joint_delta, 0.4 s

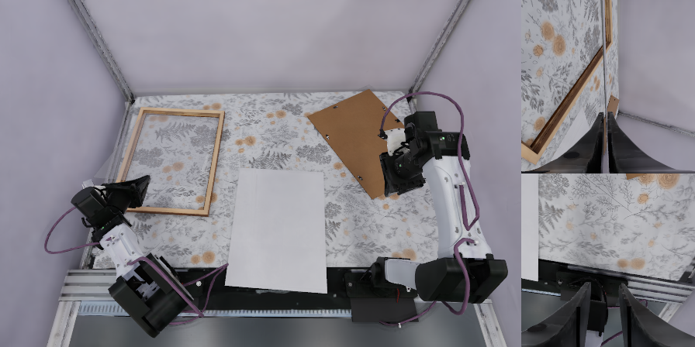R joints -4 72 79 -82 -4 -13, 206 -312 219, 24 6 -97, 20 -98 -1, 28. L joints 45 54 22 1 44 -65, 274 383 155, 93 -5 -37, 37 -6 93, 2. Camera -158 19 959, 49 2 -87, 1 -100 -2

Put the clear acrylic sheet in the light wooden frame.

R500500500500500500501 L485536478570499473498
